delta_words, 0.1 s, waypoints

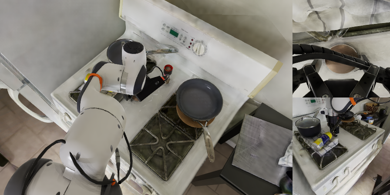R -38 821 432, 0 100 0, 76 0 65, 78. Camera 827, 1 89 45, 100 -1 0

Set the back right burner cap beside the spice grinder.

R left 1 near 1 cw 1 close 53
